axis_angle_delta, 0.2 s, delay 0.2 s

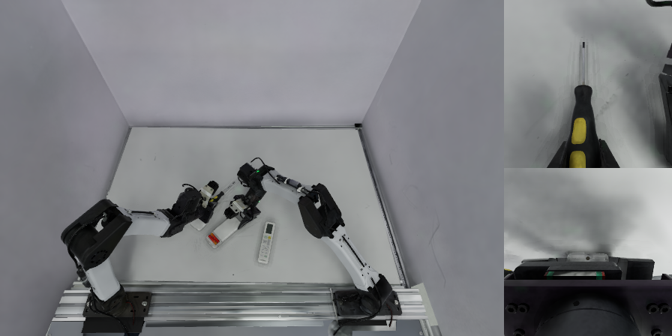R 282 34 15, -50 57 -66, -73 -68 -3, 54. L 351 124 32, 62 -45 -65, -60 -80 -2, 24. Camera -116 -25 964, 56 -1 -83, -1 -100 0

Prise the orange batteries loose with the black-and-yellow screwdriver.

right position: 0.1 -0.2 -0.2; rotation: -0.61 -0.06 -0.79 0.8; gripper: 1.3
left position: 1.4 -2.0 -0.2; rotation: -0.80 -0.52 -0.29 5.2; gripper: 0.0
